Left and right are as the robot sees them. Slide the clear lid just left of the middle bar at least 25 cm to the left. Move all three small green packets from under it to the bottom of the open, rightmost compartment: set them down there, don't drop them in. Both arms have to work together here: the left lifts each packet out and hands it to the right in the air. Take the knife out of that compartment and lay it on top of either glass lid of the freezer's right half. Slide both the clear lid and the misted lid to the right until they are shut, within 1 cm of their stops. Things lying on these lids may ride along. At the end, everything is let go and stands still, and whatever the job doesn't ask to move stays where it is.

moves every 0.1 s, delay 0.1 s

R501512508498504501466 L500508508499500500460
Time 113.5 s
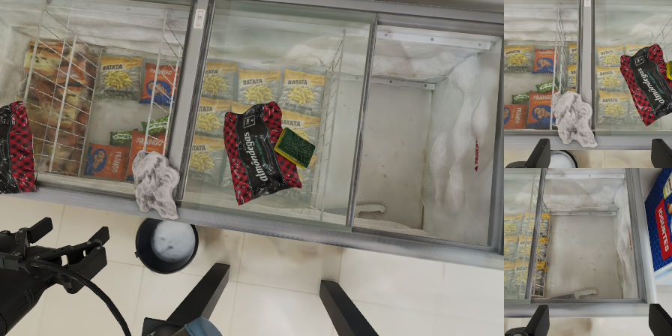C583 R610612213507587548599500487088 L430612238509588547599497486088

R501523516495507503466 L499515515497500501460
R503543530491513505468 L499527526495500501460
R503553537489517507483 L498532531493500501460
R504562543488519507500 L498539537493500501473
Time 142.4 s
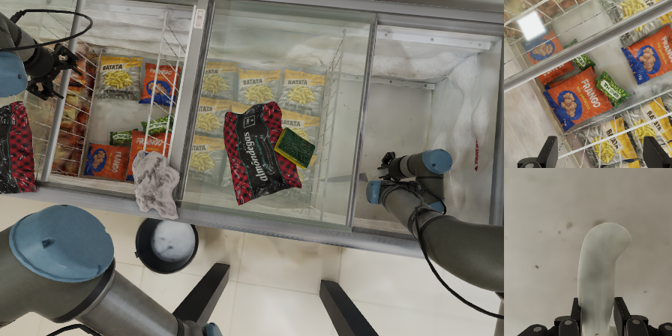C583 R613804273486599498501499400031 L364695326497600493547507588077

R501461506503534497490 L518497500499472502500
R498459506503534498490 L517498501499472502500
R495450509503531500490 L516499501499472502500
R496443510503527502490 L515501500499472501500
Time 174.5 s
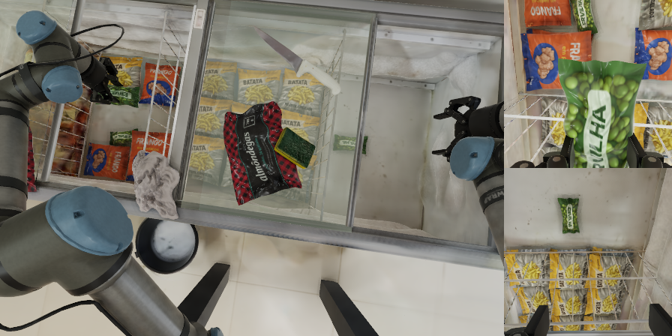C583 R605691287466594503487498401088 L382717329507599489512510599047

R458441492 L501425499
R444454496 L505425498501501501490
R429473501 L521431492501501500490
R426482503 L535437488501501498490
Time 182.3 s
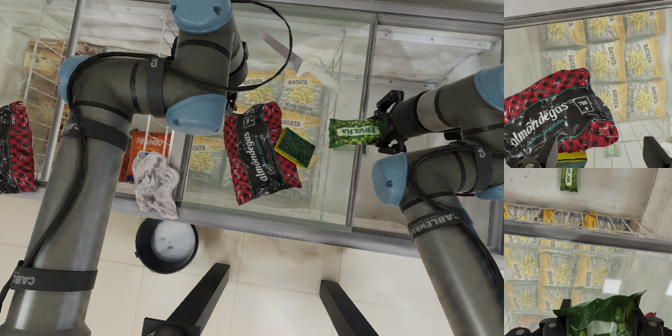C583 R569683287471596499501500400051 L486668310498600502528499596077

R580503499500495498490 L528512519504506513500
R579510498500495498490 L529512517504506513500
R570530499500496499490 L530514516505506512500
R561546499499497500490 L530513516505506513500
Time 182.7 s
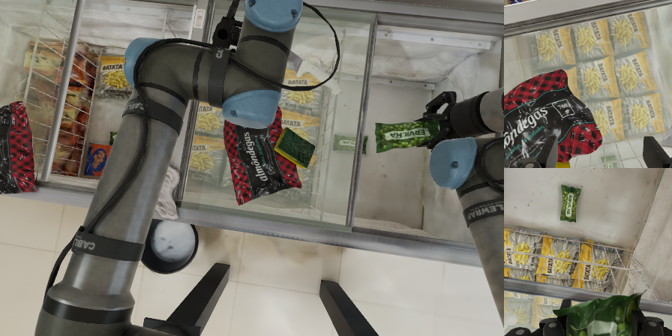C583 R597685286473596498508500400051 L496672316482598508536499593077

R538566499498499501490 L530515515505506512500
R523574499497499502490 L531516514506506511500
R507580500497500502490 L532518512506506511500
R504580500497500502490 L532518511506506511500
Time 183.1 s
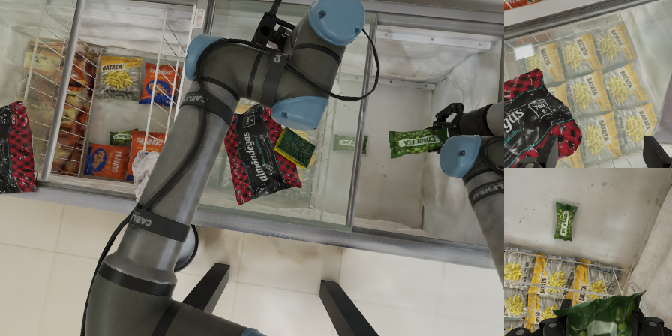C583 R607707286472596495509498400051 L505676321470594516542498591077

R500581500498500502490 L532517511506506511500
R500581500498500503490 L532518511506506511500
R499581499498500503490 L532518511506506511500
R497581498497500502490 L532518511506506511500
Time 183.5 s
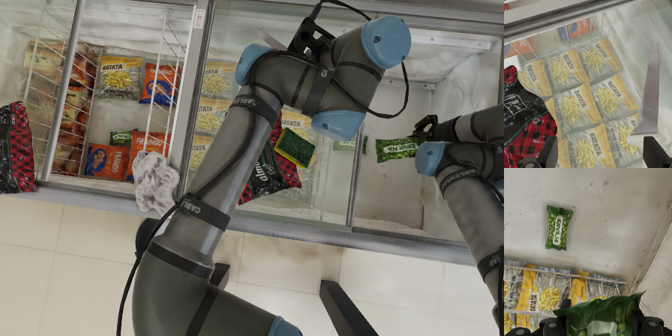C583 R607739286468594492509495401051 L518683325458587527550498586077

R494578498498500503490 L532518511506506511500
R491576497498500504490 L532518511506506511500
R488571496498500506490 L532518511505506511500
R487569495498500507490 L531518510505506511500
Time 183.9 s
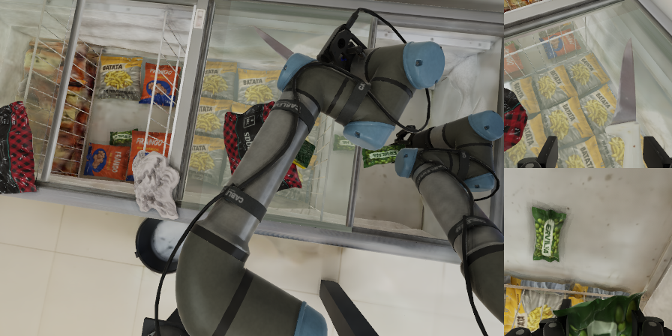C583 R604767285464593490510493401051 L529688330449578537557498582077

R484567494498501508490 L526519508504505509500
R483567492499501508490 L520520506504504507500
R482567492499501508490 L516519505504503505500
R482567492499501508490 L516519505504503505500
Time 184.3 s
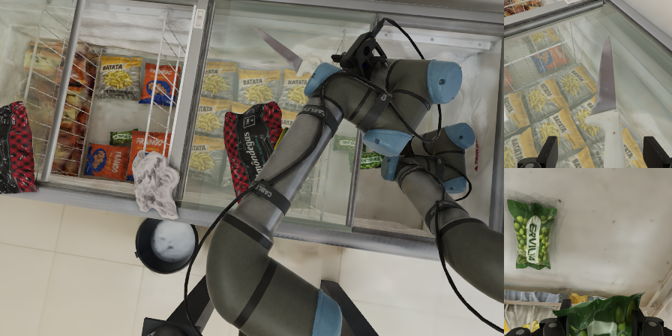C583 R597791282454588489510492401051 L537694332444570544561500579077

R483567492498501508490 L513518504503502504500
R483566491498501508490 L510517503502502504500
R488554492499501507490 L508516502502502503500
R492543493499501506490 L508516502502502503500
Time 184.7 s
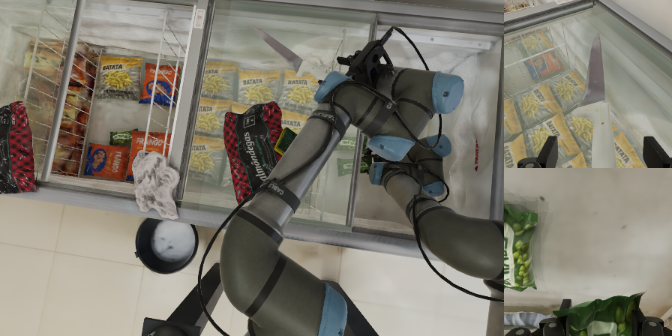C583 R591814280446583488509491401051 L541700334442566548564500577077

R498522496 L506511501
R500511498 L503506500
R501501499 L501502499
R501501499 L501503499
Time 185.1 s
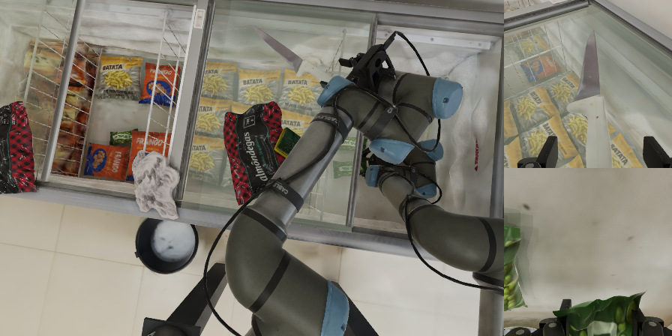C583 R591819279443581488509491401051 L543702334441564549564500577077

R501501499 L501503499
R501501499 L501502499
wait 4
R501508499 L497507503500500500470
R501514498 L494512506500499500470
R501517499 L492516508500499500471
R501514501 L491515508500499500486
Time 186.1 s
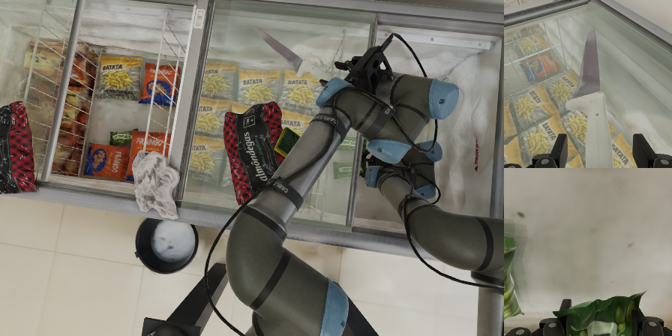C583 R591823278443581487509491401051 L541706335441564549564500577047

R501512502 L492514508
R501510501 L491514507
R500509500 L492513507
R500508500 L492511506
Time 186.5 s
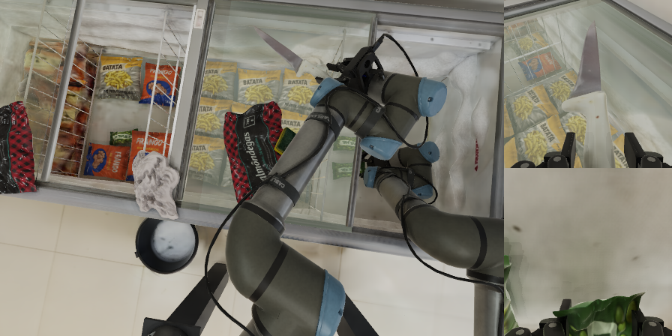C583 R591826278443581487509491401051 L539710337441564549564500577047

R500508501 L494510505
R500507502 L494507505
R500506502 L496507503
R500505501 L496504503
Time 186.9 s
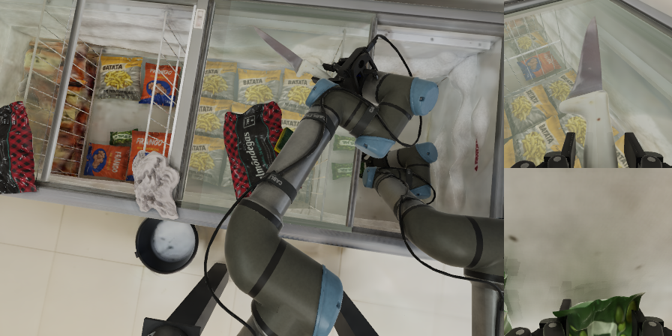C583 R591829278443581487509491401051 L537714339441564549564500577047

R500503500 L498503501
R500502500 L498502501
hold
hold
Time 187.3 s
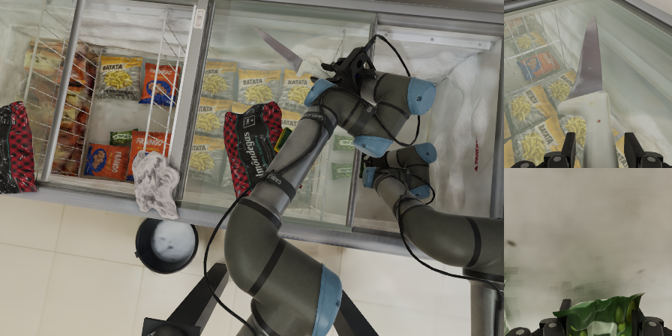C583 R591830278443581487509491401051 L536715340441564549564500577047

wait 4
R500501500501500499527 L500501500
R500501500500500499527 L500502500
R500500500500500499527 L500503500
R499499500500500500521 L500502500
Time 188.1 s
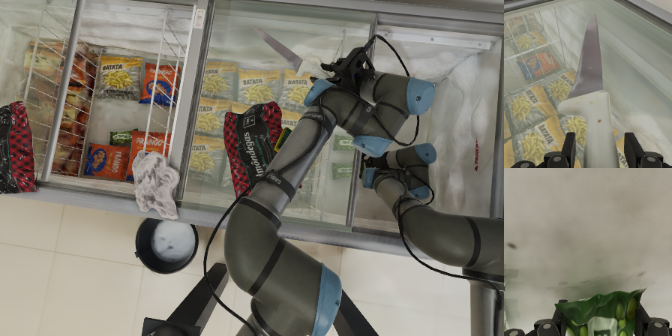C583 R591831278444582487509491401070 L536716340441564549564500577047

R499499501501500500509
L500502500
L500502500
L500503500
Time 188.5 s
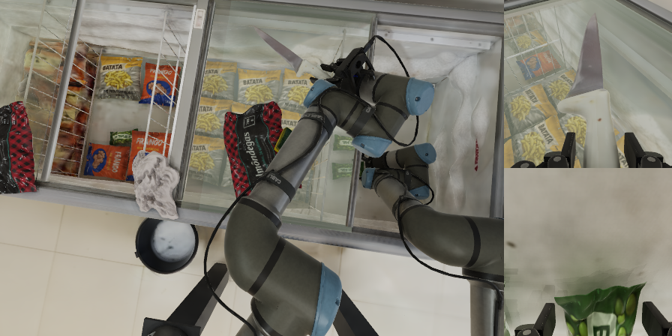C583 R591831278444582488509491401078 L536716340441564549564500577047

R500500500 L500500500
hold
L500499500
L500498500
L500497500
L500497500
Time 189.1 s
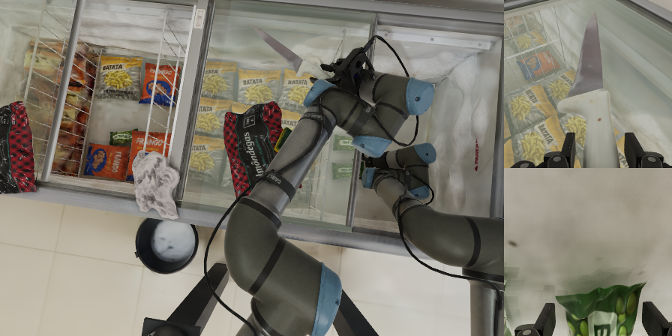C583 R591830278444582488509492401078 L536716340441564549564500577047

L500498500
R503490501 L500497501500500500460
R506479501 L500496501500500500460
R508471502 L500496500500500500460
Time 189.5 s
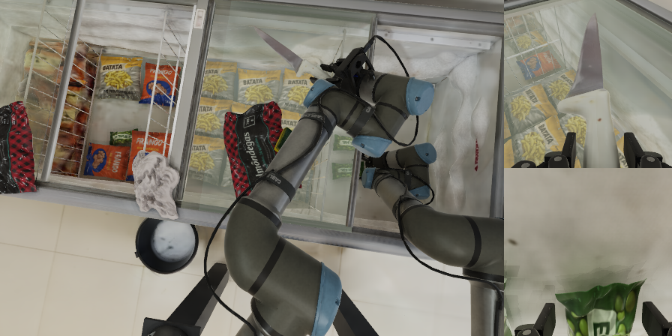C583 R591829278444582488509492401078 L536716340441564548564500577039

R509471502 L501498500501500500469
R509472502 L501498500501500500469
R509471502 L501498501501500500469
R509471502
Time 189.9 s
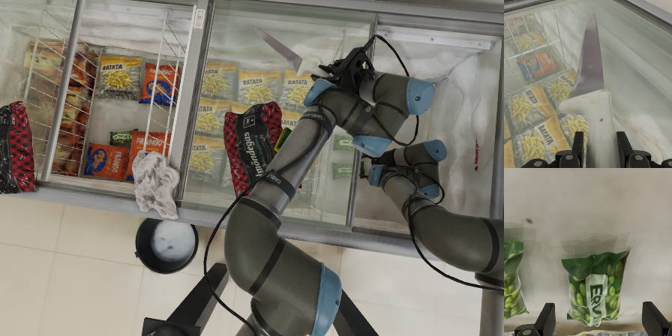C583 R594817279444582488509492401078 L536715340441564549564500577032

R509471502
R507482501 L501479504
R504493500 L502460509
L497449507501501499490
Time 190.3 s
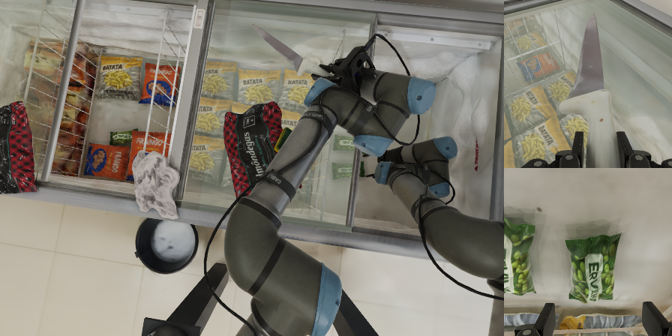C583 R596810280444582488509492401078 L537710341441564549564500577032

L492454503
L469459492500502497490
L451460487498501495490
L434463481496501494490
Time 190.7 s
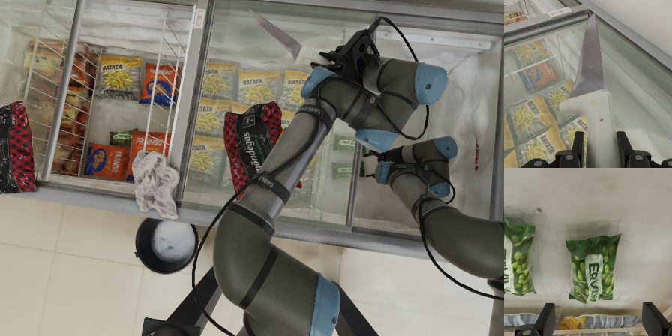C583 R597810280444582488509492401078 L527695339444566550565499576032

L434465481496500494490
L433469480495501495490
L433469481495501495490
L433470481495501495490
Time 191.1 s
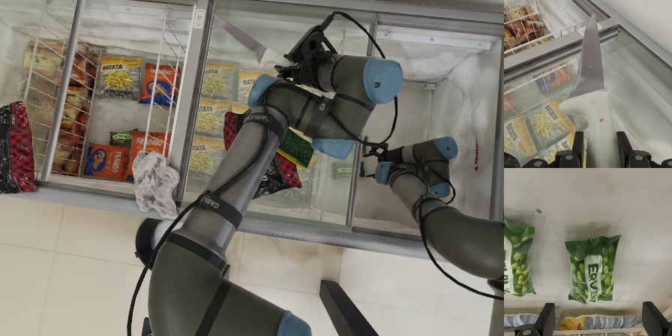C583 R597810280444582488509492401078 L503683332449573546565499576032

L432470482495501494490
L431472483495501494490
L430474485495501494490
L429476486493502494490
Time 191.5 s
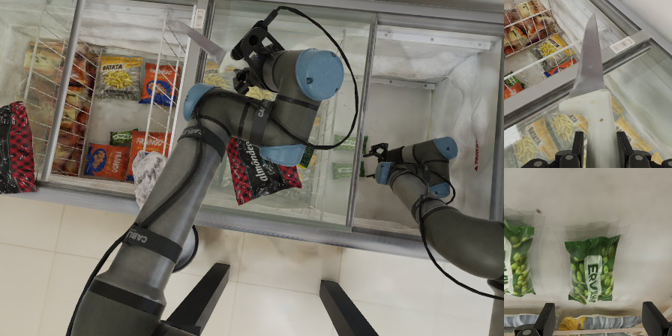C583 R597810279444582488509492401078 L482674327454578542566499575032

L429478487491503492490
L428480488490504491490
L427482489490504490490
L426485491489505490490
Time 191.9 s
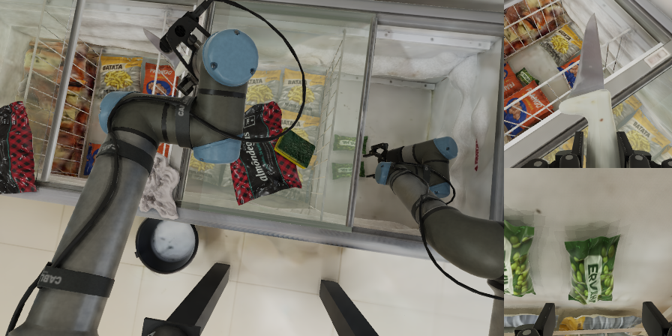C583 R597810279444582488509492401078 L452666322465588533569501572032

L426486492489505490490
L427486493489505490490
L427485493490504490490
L428486493490505490490
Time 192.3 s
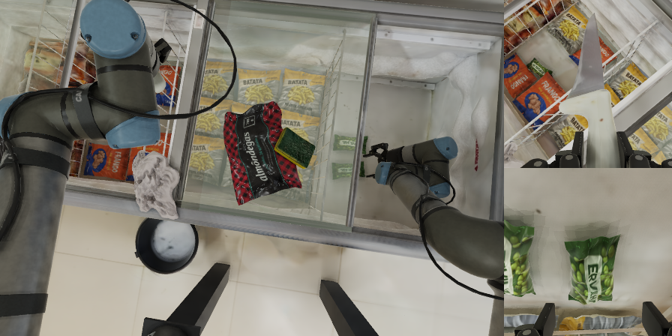C583 R597810279444582488509492401078 L425661319479595521574502567032

L428486493490505490490
L428492493489505489490
L427498493488505488490
L433518493488504489490
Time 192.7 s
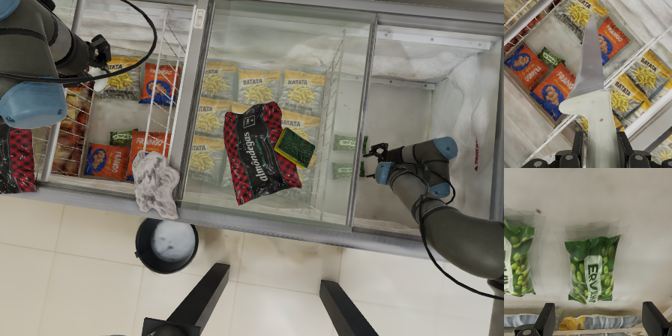C583 R597810280444582488509492401078 L399658316493599508578500563032

L439534494489502490490
L457557495493498494490
L470566497497496498490
L486575497499495500490
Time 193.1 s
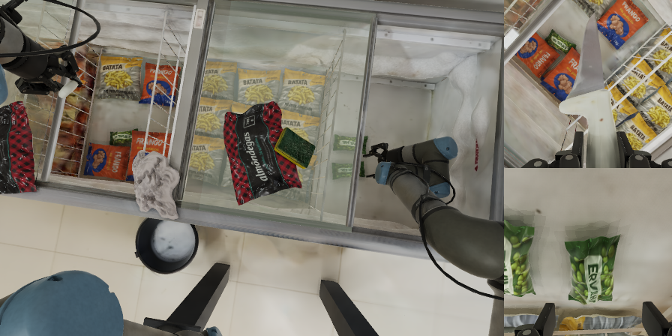C583 R597810280444582488509492401078 L382675315502600498578500563032

L491576498499495501490
L494577498499495500490
L494577499499495501490
L494573499498491501490
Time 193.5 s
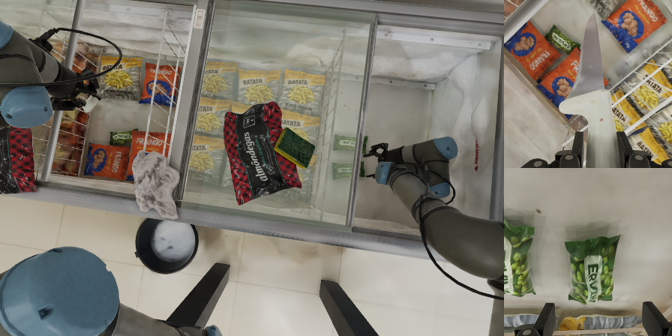C583 R597810280444582488509492401078 L379702314501600497574501568032

L495569499498487502490
L495563499498481503490
L495561499499478503490
L496560499499476503490
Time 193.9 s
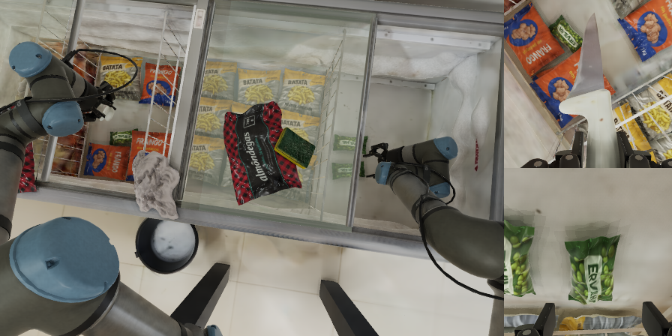C583 R597810280444582488509492401078 L377726314498600495558505582032

L497560498499476503490
L497560498498476503490
L497560498498476503490
L497560500498476503490
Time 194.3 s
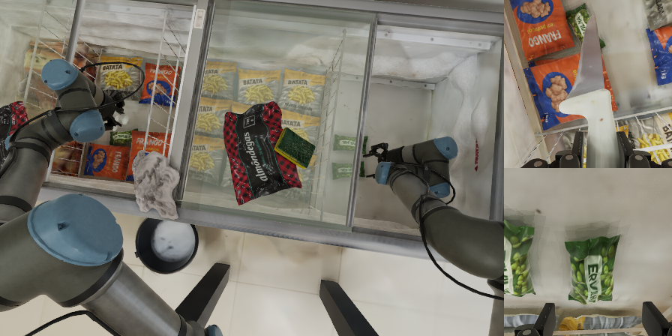C583 R597810280444582488509492401078 L376747314496600492530508595032

L497559500499476503490
L498550500499481502490
L499541499499485502490
L499521500499492501490
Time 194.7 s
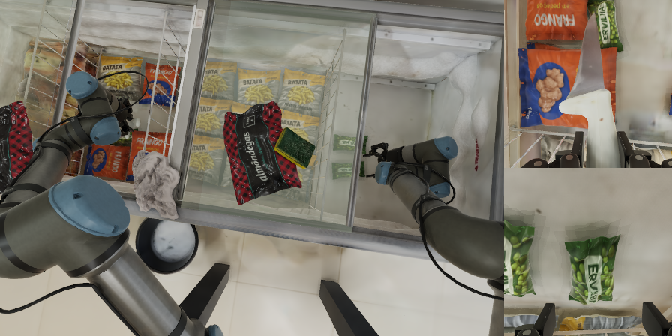C583 R597810280444582488509492401078 L375766314496599490505510599032

L499509500500496501490
hold
hold
hold
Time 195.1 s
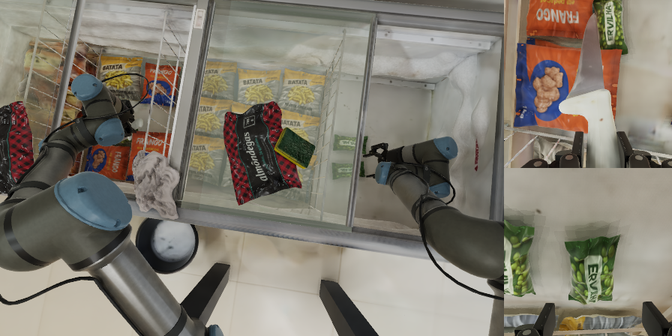C583 R597810280444582488509492401078 L375768314495599490501511599032

hold
L499507498
L498514497
L498521497
L499523498
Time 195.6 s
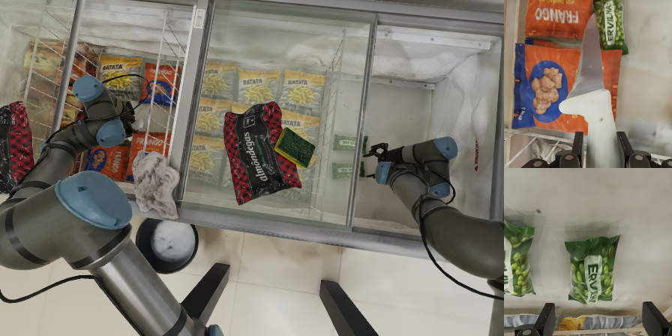C583 R597810280444582488509492401078 L374772313495599490501510599032

L500522500
L500520500
L500516500
L499514500
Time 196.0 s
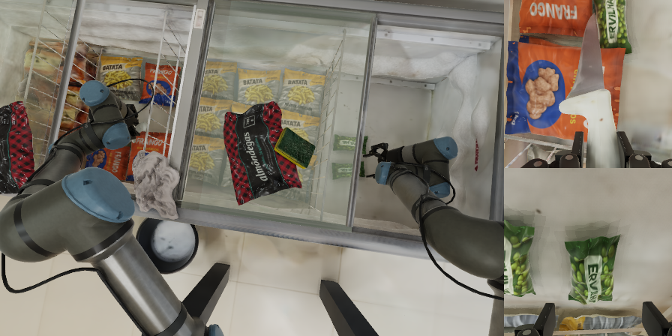C583 R597810280444582488509492401078 L375779313495599490501510599032

L499510500
L500507500
L500503502
L500502504
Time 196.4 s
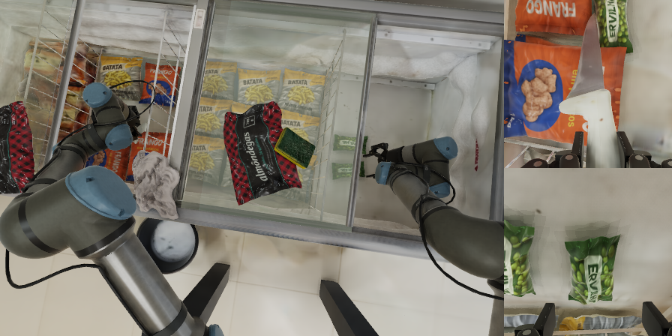C583 R597810280444582488509492401078 L374781313495599490501510599032

L500502506
L501502506
L502501507501501500490
L502501508
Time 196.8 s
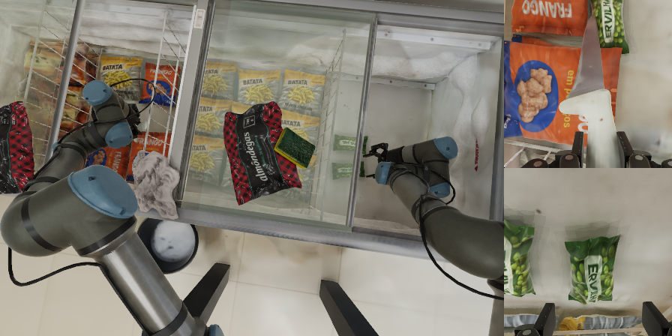C583 R597810280444582488509492401078 L374781315495599490501510599032

L502501510
L502501511501501499490
L502501511
L502502511502501500490
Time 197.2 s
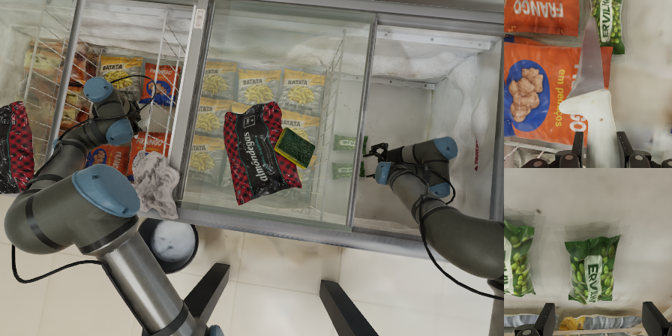C583 R597810280444582488509492401078 L375781319495600492502509600032

L502502509
L502501508
L501501506
L501501505
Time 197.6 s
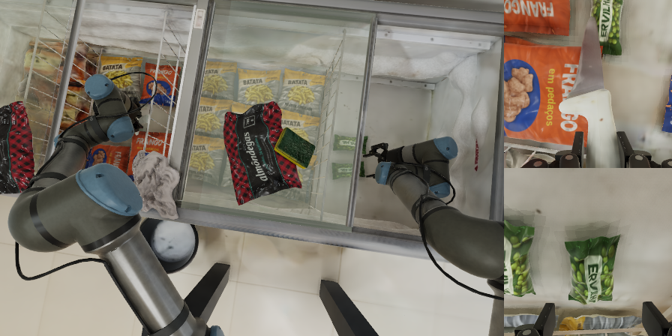C583 R597810280444582488509492401078 L375781322495600493503507600032

L501502502
hold
hold
hold
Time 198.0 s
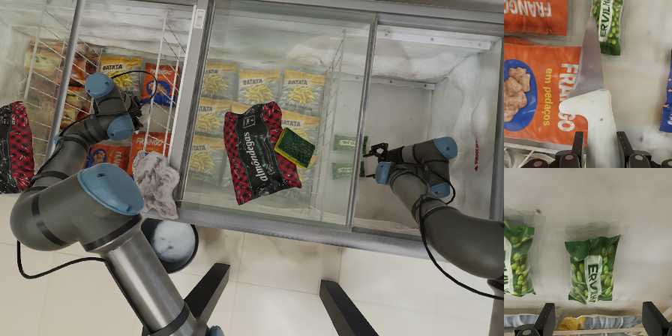C583 R597810280444582488509492401078 L376782322495600493503507600032

L501502497501501500490
L502502494
L504501495
L503497500
L503497504
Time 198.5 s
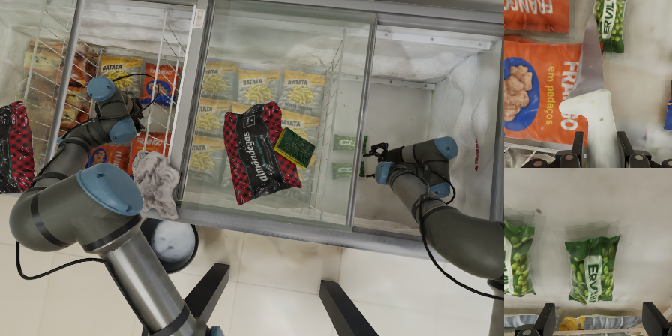C583 R597810280444582488509492401078 L377783321495600493504507600032

L502497507501500500490
L501497510502501500490
L501499511
L502501512
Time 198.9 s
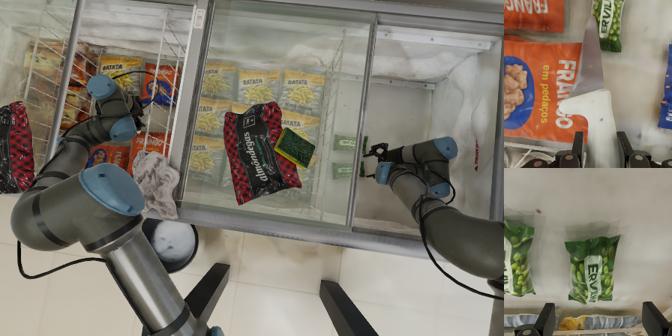C583 R597810280444582488509492401078 L377782324495600495504505600032

L502501513501501500490
L502501513
L502500512501502500490
L502500512
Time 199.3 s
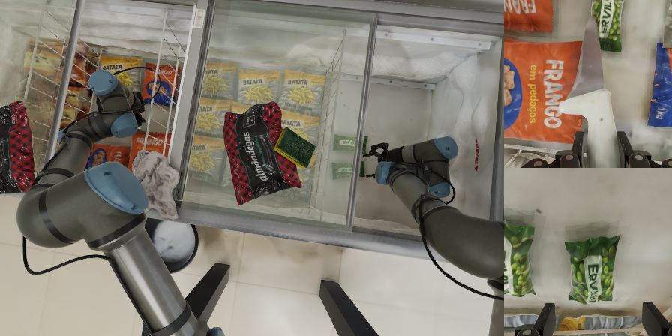C583 R597810280444582488509492401078 L378782328494600496505504600032

L502500511501502500490
L502501509
L501501507
L499492502
